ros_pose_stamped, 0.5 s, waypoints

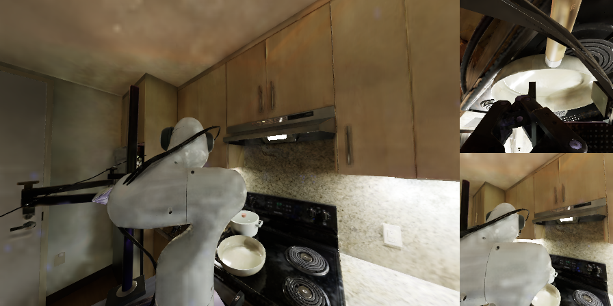R 270 478 203, 50 -41 -76, 64 77 0, 65. Camera -90 -273 685, 60 80 4, 80 -60 -2
pose: {position: {x: 0.2703, y: 0.4780, z: 0.2033}, orientation: {x: 0.318, y: 0.883, z: -0.118, w: 0.324}}
gripper: {position: 0.0651}

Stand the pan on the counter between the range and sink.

pose: {position: {x: 0.3103, y: 0.4429, z: 0.1105}, orientation: {x: 0.330, y: 0.880, z: -0.119, w: 0.320}}
gripper: {position: 0.0652}
